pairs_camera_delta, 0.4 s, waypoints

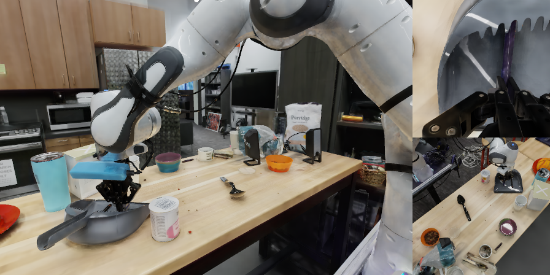R -250 214 628, 2 97 23, -99 -1 15, 9. Camera 385, -2 -97 -24

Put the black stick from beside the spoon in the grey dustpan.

position x=-3 y=+7 z=+2 rotation rx=+0.6 ry=+1.0 rz=-0.1 grip=+17
